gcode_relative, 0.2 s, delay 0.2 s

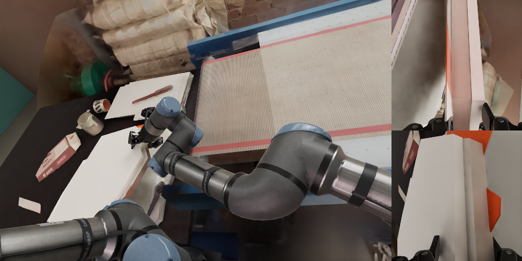R 405 662 213, -17 76 -63, 31 -57 -76, 59. L 103 657 212, 84 53 -13, -1 25 97, 40. Camera -7 5 899, 53 44 -73, 26 -90 -35

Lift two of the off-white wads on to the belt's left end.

T1 G91 G1 X0.2 Y-0.2 Z-0.8 A0.9 B-2.1 C0.4 S18.3
T2 G91 G1 X0.6 Y-0.1 Z-8.4 A1.0 B-2.1 C0.2 S56.1
